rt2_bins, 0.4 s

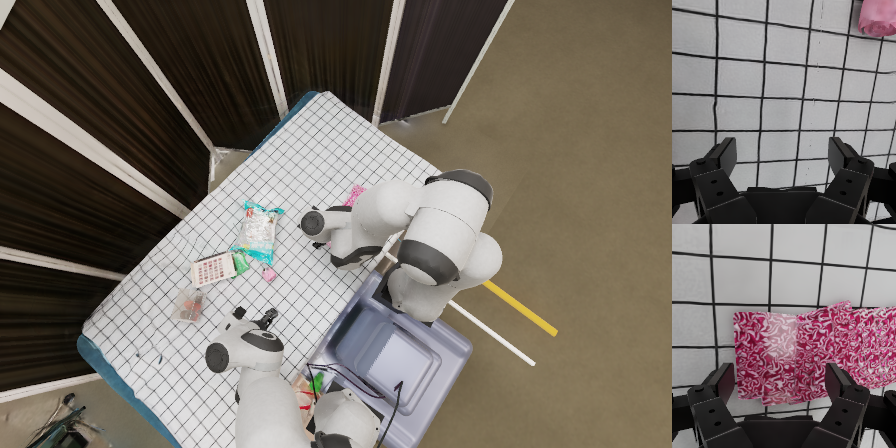R 339 -258 47, -2 -20 -98, -11 -97 21, 71. L 345 122 79, -2 -26 -96, -8 -96 26, 71. Camera 161 -18 1190, 15 -24 -96, -85 -53 0

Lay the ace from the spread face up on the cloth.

0 128 124 123 128 128 128 42 128 128 128 128 128 128 42
